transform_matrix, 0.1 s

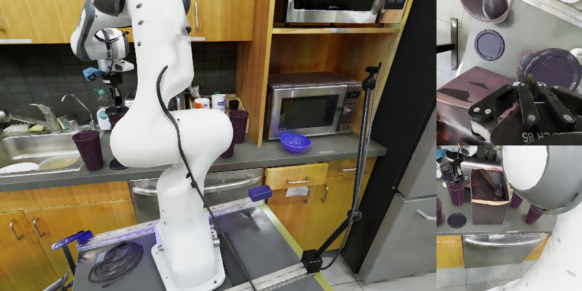R 610 135 358, -3 3 -100, 99 16 -2, 10. Camera -459 74 710, 82 -31 -48, -35 -94 0
matrix: -0.160 0.987 -0.028 0.610 0.987 0.161 0.028 0.135 0.032 -0.023 -0.999 0.358; gripper: 0.010

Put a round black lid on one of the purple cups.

matrix: -0.145 0.989 -0.002 0.616 0.989 0.145 -0.002 0.133 -0.002 -0.002 -1.000 0.357; gripper: 0.000
